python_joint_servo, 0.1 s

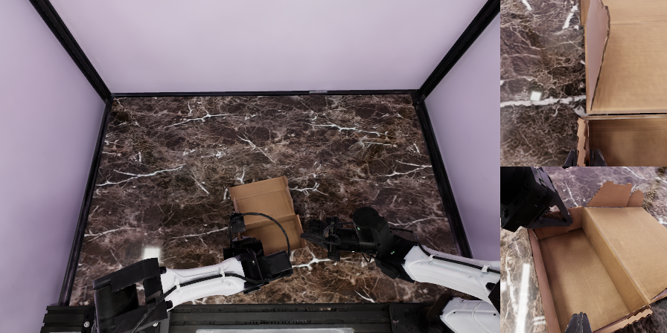R joints 47 88 26 28 -30 -18, 209 -87 87, 19 86 -48, 98 -22 -1, 2. L joints -73 115 70 -41 -40 -83, 209 91 38, 62 15 -77, 21 -98 -2, 8. Camera 40 58 908, 42 0 -91, -1 -100 -1
right.servo_j([0.824, 1.543, 0.462, 0.495, -0.520, -0.317])
right.gripper.move(0.002)
left.servo_j([-1.272, 2.013, 1.217, -0.721, -0.702, -1.451])
left.gripper.move(0.008)

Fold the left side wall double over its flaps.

right.servo_j([0.835, 1.578, 0.450, 0.546, -0.508, -0.307])
right.gripper.move(0.001)
left.servo_j([-1.271, 2.005, 1.206, -0.703, -0.707, -1.451])
left.gripper.move(0.005)
